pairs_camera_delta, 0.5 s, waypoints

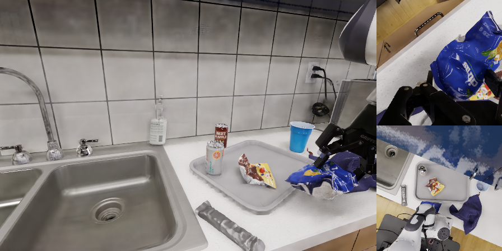R 340 112 428, -36 85 39, -89 -44 11, 75. Camera 473, 2 -95 -31

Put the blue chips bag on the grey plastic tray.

position x=-19 y=-75 z=+166 rotation rx=-1.2 ry=-5.0 rz=-2.7 grip=+1
